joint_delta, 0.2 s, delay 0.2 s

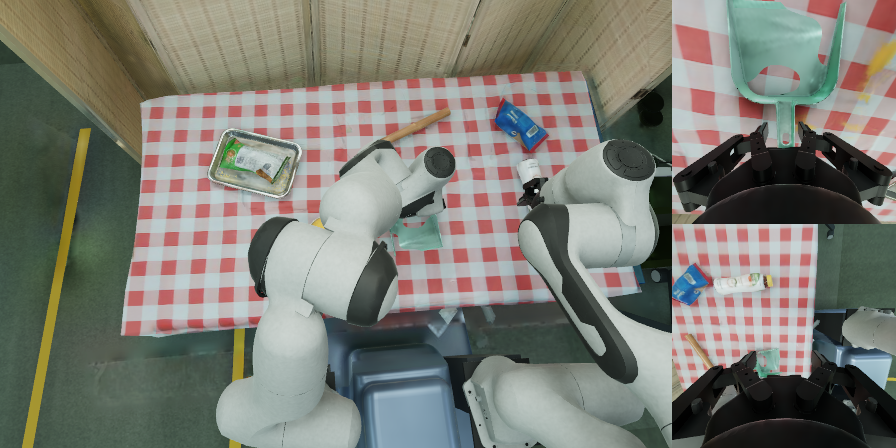R joints 0 -41 -1 -153 0 113 45, 335 -255 305, 1 0 -100, -100 1 -1, 85. L joints -13 31 -19 -119 34 152 67, 516 -70 37, 16 3 -99, -16 99 0, 48. Camera 102 161 1175, 29 -2 -96, -7 -100 0

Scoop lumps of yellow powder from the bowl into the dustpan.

L501496499495499502501501
